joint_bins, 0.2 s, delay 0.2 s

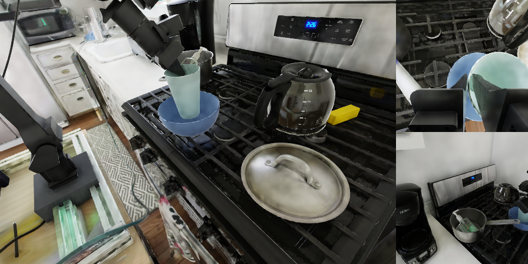R joints -5 84 73 -47 9 2, 369 -59 182, 51 -19 -84, -20 -97 11, 6. Camera 125 -503 367, 41 67 -61, 80 -59 -11

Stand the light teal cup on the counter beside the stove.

137 136 165 99 128 127 0
